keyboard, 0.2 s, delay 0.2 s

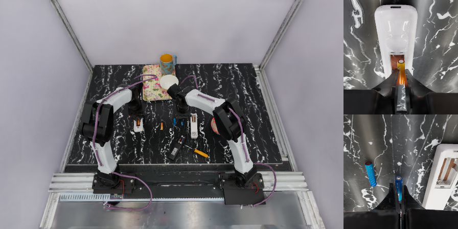R 45 924 503, 1 98 21, 100 -1 -1, 9. L -200 912 505, -1 99 13, 99 0 12, 9. Camera 958, -1 86 50, 100 1 0

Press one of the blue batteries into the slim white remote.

R> d15 f1 w5 i1 e1 x9 L> r1 x9
